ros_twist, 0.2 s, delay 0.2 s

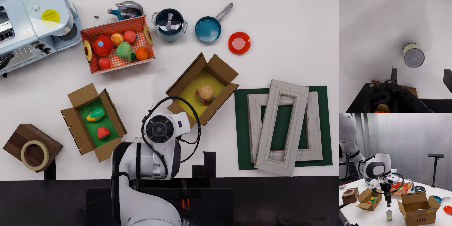R 440 -12 146, 0 -1 -100, 49 87 -1, 70. Camera 441 -23 1165, 6 -2 -100, 0 -100 2

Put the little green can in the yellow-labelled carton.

twist: {linear: {x: 0.003, y: 0.001, z: -0.148}, angular: {x: 0.00, y: 0.00, z: 0.00}}
gripper: {position: 0.069}
